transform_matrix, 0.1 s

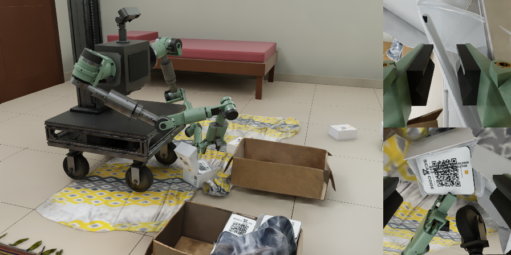R 431 -4 221, -31 29 -90, -67 -74 0, 73. L 315 94 109, 27 -93 -25, -30 16 -94, 19. Camera 949 -1670 987, -33 88 -34, 94 35 0
right matrix: 0.671 -0.672 -0.314 0.431 -0.607 -0.740 0.289 -0.004 -0.426 -0.003 -0.904 0.221; gripper: 0.073
left matrix: -0.916 -0.296 0.271 0.315 -0.328 0.164 -0.930 0.094 0.231 -0.941 -0.247 0.109; gripper: 0.019

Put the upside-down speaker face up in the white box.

right matrix: 0.670 -0.672 -0.314 0.431 -0.607 -0.740 0.289 -0.004 -0.426 -0.003 -0.905 0.221; gripper: 0.075
left matrix: -0.913 -0.305 0.272 0.312 -0.332 0.166 -0.929 0.121 0.238 -0.938 -0.253 0.123; gripper: 0.020
